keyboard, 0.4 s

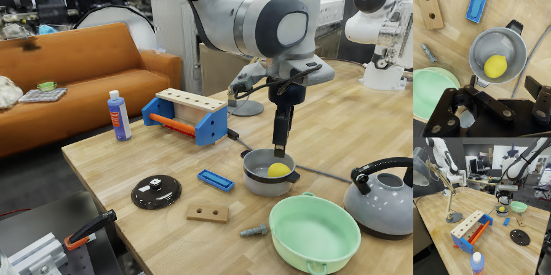R 155 340 545, 1 100 1, 34 -1 94, 86. Camera 451, -2 49 87, 100 5 0

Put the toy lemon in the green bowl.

> a1 f34 w2 x23
